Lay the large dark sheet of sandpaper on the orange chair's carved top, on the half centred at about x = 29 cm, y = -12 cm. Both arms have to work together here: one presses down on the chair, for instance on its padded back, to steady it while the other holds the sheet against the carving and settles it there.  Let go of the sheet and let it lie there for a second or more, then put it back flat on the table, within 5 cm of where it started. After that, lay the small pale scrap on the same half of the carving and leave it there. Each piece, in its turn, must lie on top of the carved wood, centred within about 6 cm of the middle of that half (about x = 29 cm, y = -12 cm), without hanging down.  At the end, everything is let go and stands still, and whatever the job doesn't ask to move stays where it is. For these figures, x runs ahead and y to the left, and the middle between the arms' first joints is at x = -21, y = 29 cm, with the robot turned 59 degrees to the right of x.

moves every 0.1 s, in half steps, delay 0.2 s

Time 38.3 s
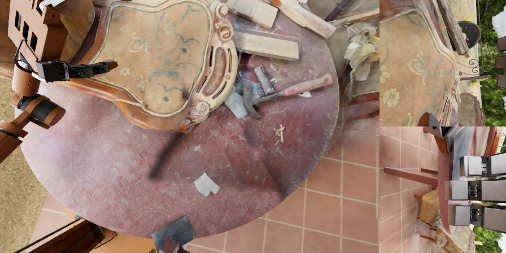C578 R485634191524585547412540473007e435595078 L447589331546583531510461592121e356591232

hold
hold
hold
hold
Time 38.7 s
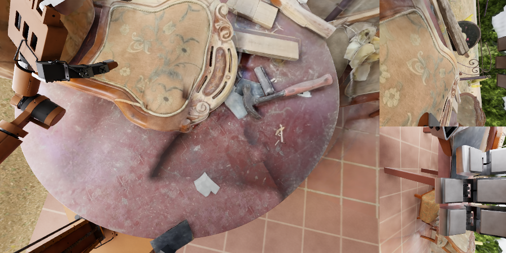C578 R485634191524585547412540473000e435595078 L447589331546583531510461592121e356591232

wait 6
R500492504498498498500
R500482508496496496500
R499466512492492494500
R497454516488488491500
R497466512488490491500
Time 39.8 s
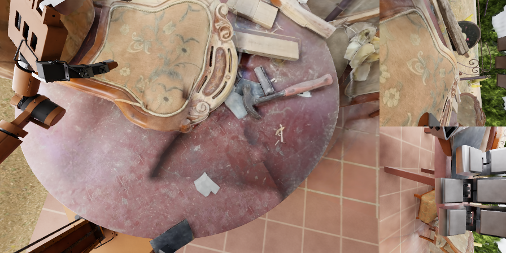C578 R485632192525585546414541470000e435594077 L447589331546583531510461592121e356591232

R500478508492494494500
R500490504
hold
hold
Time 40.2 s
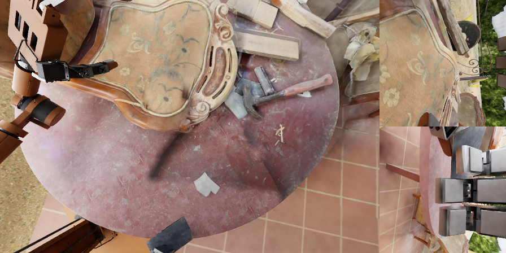C578 R485625195526587542418543463000e436593072 L447589331546583531510461592121e356591232

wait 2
R500500500500496500500
R500500500500492498500
R500500502498484496500
R500500502498476496500
